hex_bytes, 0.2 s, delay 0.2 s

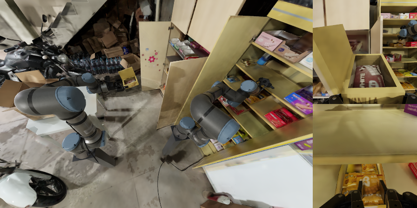R 874 554 581, 82 48 30, 34 0 -94, 34. L -200 682 722, 95 -2 32, 32 0 -95, 79. Camera 1188, 8 80 60, 100 -10 0

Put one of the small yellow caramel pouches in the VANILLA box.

800800800800800800CD26F784A7339BF7767DF4D1
